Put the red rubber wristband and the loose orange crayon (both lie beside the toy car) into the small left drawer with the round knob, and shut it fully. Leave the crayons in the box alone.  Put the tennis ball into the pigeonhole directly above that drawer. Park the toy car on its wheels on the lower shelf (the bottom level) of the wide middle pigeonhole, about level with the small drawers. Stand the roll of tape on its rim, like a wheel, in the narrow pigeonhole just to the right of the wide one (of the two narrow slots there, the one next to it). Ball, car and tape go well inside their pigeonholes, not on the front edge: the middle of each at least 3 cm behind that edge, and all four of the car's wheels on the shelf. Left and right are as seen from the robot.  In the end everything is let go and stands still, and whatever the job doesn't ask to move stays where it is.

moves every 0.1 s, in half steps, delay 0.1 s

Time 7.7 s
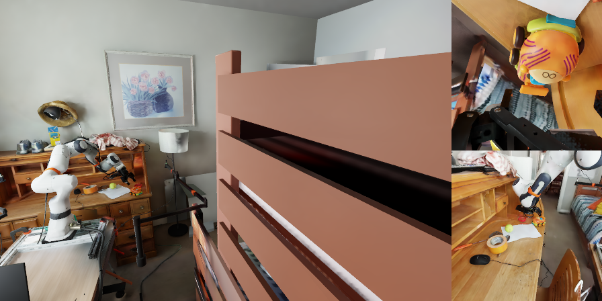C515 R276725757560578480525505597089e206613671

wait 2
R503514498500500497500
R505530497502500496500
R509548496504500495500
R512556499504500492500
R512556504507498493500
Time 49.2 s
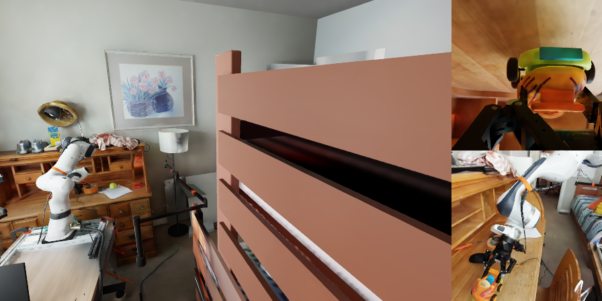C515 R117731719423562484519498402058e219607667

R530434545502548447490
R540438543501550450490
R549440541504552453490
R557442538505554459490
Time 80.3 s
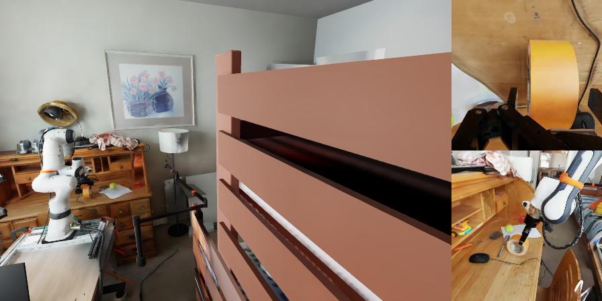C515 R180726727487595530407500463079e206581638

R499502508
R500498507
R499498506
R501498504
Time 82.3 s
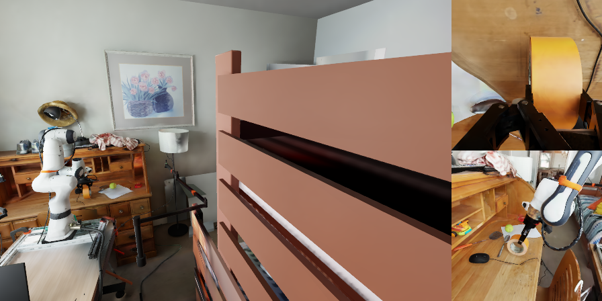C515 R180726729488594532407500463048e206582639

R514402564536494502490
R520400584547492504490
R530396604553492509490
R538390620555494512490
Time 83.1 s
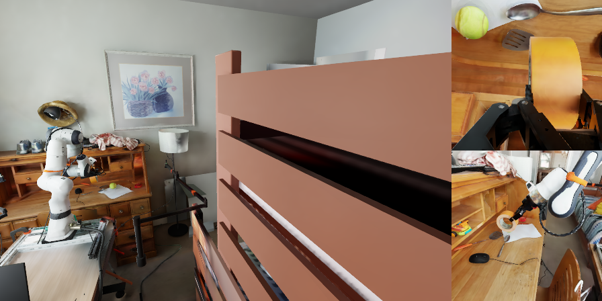C515 R186699752478571567408508461048e220581639

R506422589519502523490
R504436571514502520490
R498454553509500513490
R499466540509500509490
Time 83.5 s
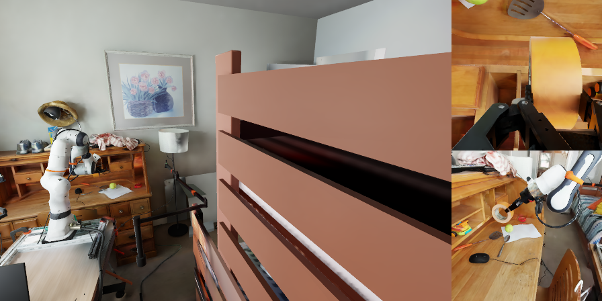C515 R188690761472564572407502462048e227584641

R499472533506500505490
R498474528506500505490
R500474527506500505490
R502474528507502503490
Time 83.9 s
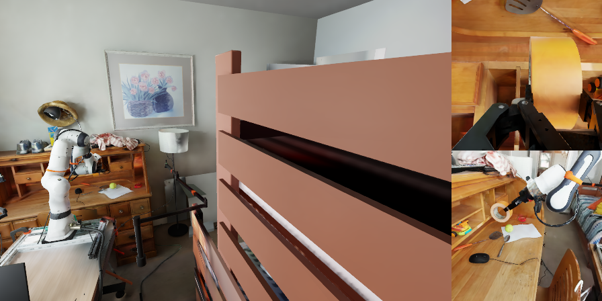C515 R188689763470563572408500462048e229584642

R505478524507502503490
R502486516
R500494507
hold
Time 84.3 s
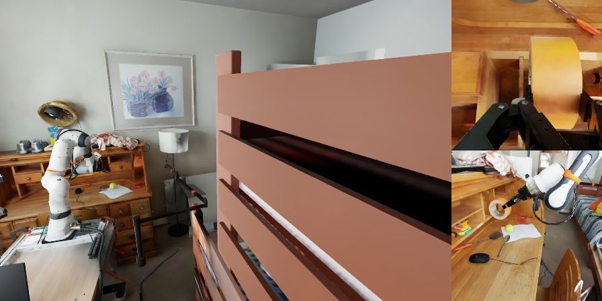C515 R188686766470560574407500462048e230585643

hold
hold
hold
hold
R495502511
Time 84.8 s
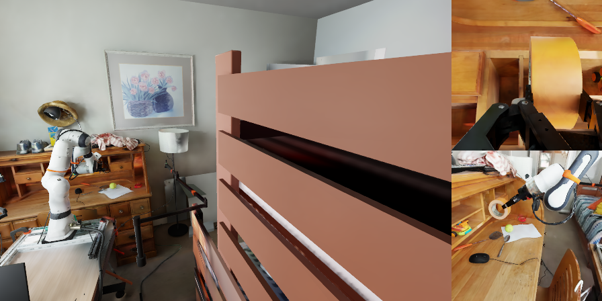C515 R188686766470560574407499463048e230585643

R491502521
R484502536
R478504548
R476508559
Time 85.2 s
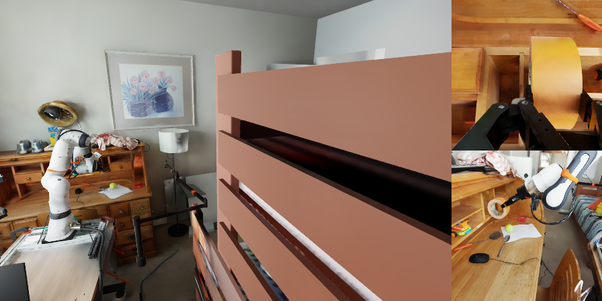C515 R187685768470559575407499463048e230586644

R474512567
R473514576
R471514580
R472516578
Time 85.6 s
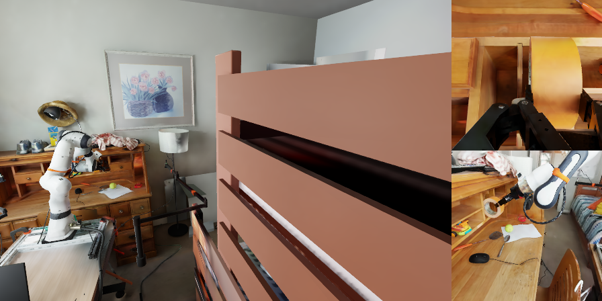C515 R183686777469558575407499463048e228589649

R474516575
R481520560
R488522548
R493520532497498495490
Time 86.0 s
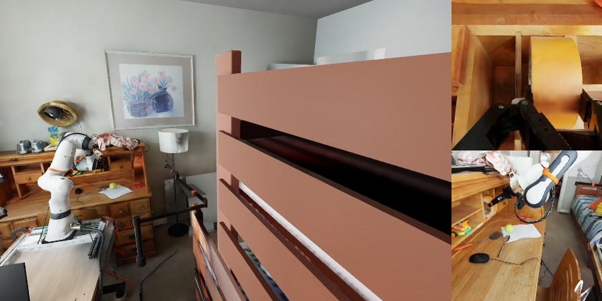C515 R179687786469558575407499463048e227594655

R497516520497498495490
R499512513497500495490
R500508507497500495490
R499506506497500495490
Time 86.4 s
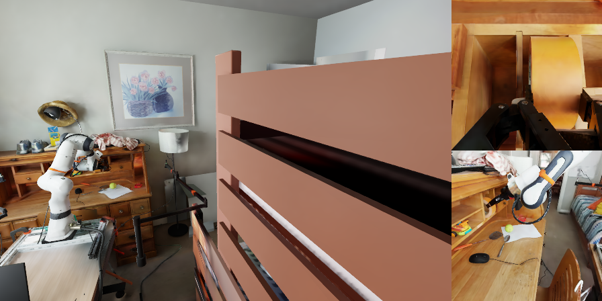C515 R179688788469558575407499463048e226596657

R499506506497500495490
R501504504497500495514
R501502502496500498513
R502500499497500500513
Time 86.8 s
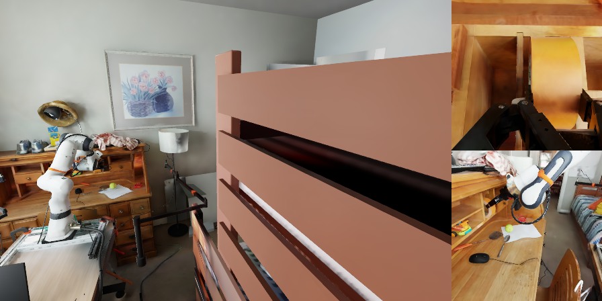C515 R178689789470559575407500462051e225596658

R504504495497500500507
R508520477494500499500
R512530462493500497500
R521544443490500497500
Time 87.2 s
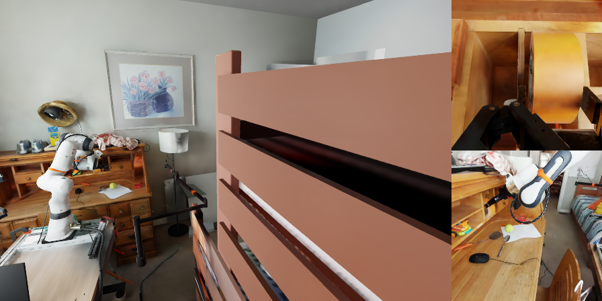C515 R179688790470560574407500462062e225596658

R527552427490500497500
R527544427492500496500
R526534433495500496500
R517518448
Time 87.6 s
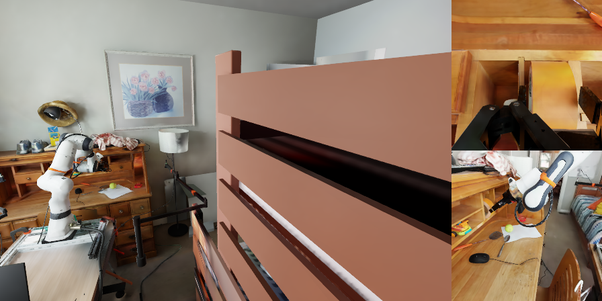C515 R181696784471564571407500463062e225595657

R512506462
R508500473501498502460
R505498477501498502460
R505498479501498502461
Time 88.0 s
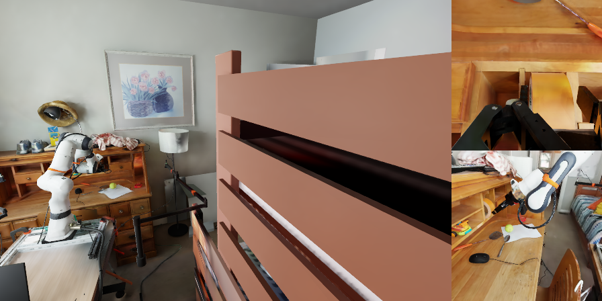C515 R183697781472565571407500463053e225594656

R499498478501498502472
R493496490501498502481
R489496505501500502491
R485496523
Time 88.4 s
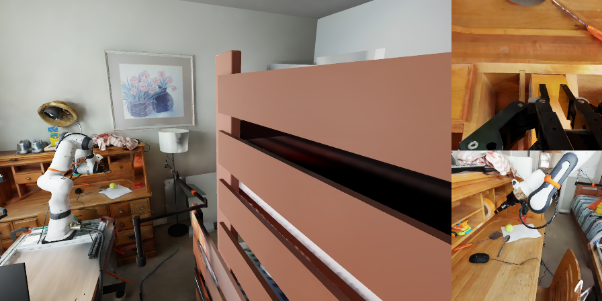C515 R183697779472565571407501462019e226594655

R481498536
R479498547
R478504555
R480510558
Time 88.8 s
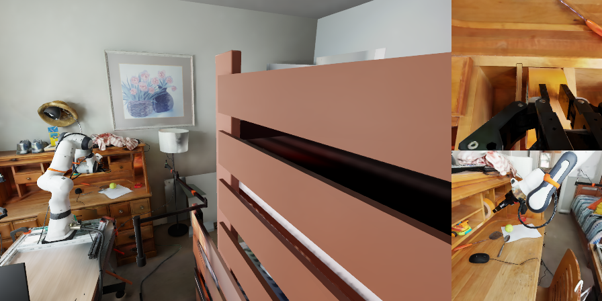C515 R181695782471564571408501462019e225594656

R482516557
R486518549
R491518539
R495518531
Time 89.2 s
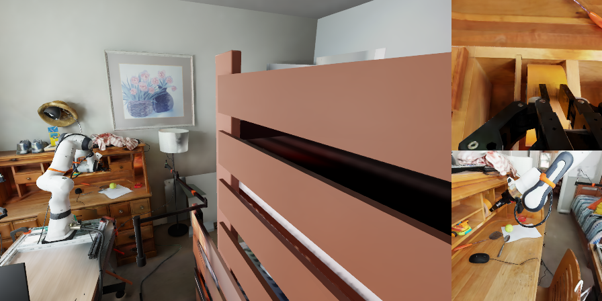C515 R179695785471564572408501461019e224596657

R496518525
R496516522
R495516523
R495514521
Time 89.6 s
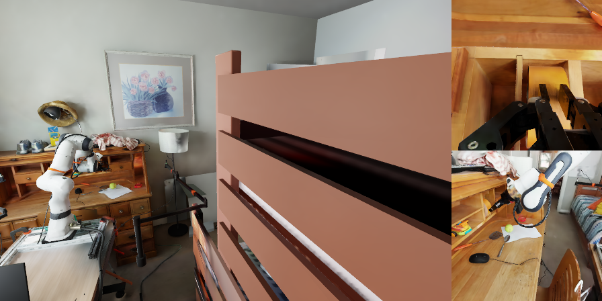C515 R179696786471564571408501462019e224597658

R494510516
R499506508
R502502503
hold
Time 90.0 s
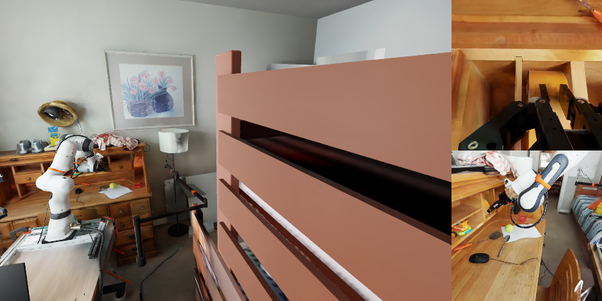C515 R178697789471564571407500463019e223598660

R503498498
R502498496
R502498496
R502498496
R502498496
R502498496
R502498496
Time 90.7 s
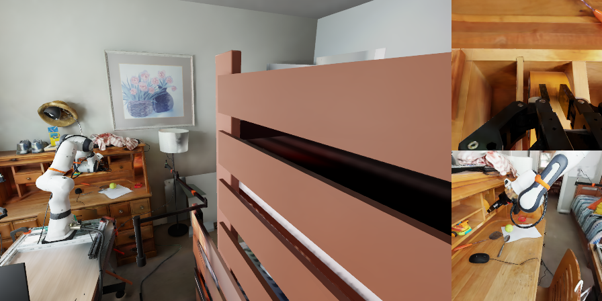C515 R178697789471564571407500463019e223599660

R502498496
R502498496
R502498496
R502498496
R502498496
R500498497
R499498496
R499498496
R499500496
R499500496
R499502496
hold
